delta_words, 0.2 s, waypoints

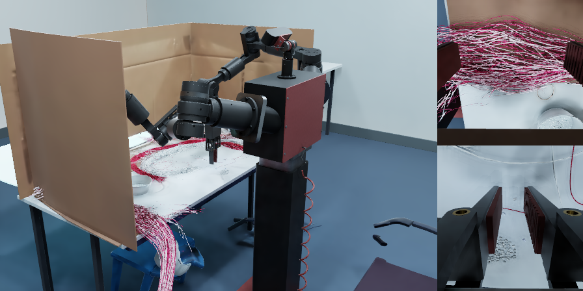R -26 810 2012, -1 100 0, 52 0 86, 21. L -388 655 1479, -1 100 -3, -82 1 58, 86. Camera 848, 0 34 94, 100 0 0

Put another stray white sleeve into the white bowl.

R right 3 down 2 away 1 tipaway 0 open 2 L right 0
